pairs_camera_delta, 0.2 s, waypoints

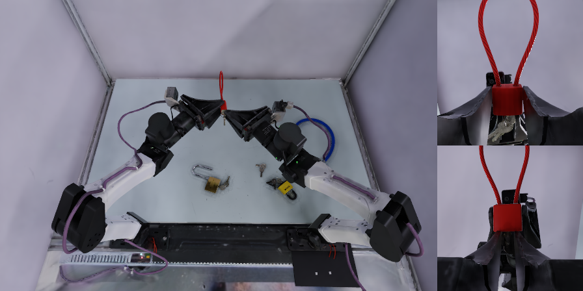R 33 -92 771, -64 -71 30, -2 41 91, 14. L 2 -118 785, 71 -68 19, -10 -37 -92, 32. Camera 966, 0 -51 -86

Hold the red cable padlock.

R: position x=+1 y=+1 z=+4 rotation rx=-3.1 ry=-13.4 rz=+5.8 grip=-14 | L: position x=+2 y=+2 z=+1 rotation rx=+1.5 ry=+8.9 rz=-2.9 grip=-32
